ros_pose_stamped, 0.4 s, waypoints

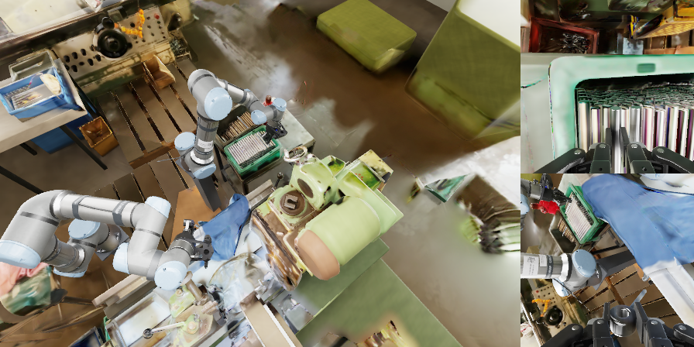R 442 6 570, -48 45 -76, 42 -64 -64, 29. L 226 699 140, -6 -22 -97, -24 -94 23, 12. Camera 836 -38 1599, -31 33 -89, 75 66 -1
right_pose: {position: {x: 0.4418, y: 0.0060, z: 0.5705}, orientation: {x: -0.890, y: -0.293, z: 0.166, w: 0.308}}
right_gripper: {position: 0.0290}
left_pose: {position: {x: 0.2258, y: 0.6994, z: 0.1403}, orientation: {x: 0.986, y: -0.122, z: -0.017, w: 0.115}}
left_gripper: {position: 0.0123}

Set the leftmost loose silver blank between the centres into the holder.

right_pose: {position: {x: 0.4418, y: 0.0060, z: 0.5704}, orientation: {x: -0.890, y: -0.293, z: 0.166, w: 0.308}}
right_gripper: {position: 0.0004}
left_pose: {position: {x: 0.2400, y: 0.6472, z: 0.2937}, orientation: {x: 0.993, y: -0.102, z: -0.007, w: 0.052}}
left_gripper: {position: 0.0002}
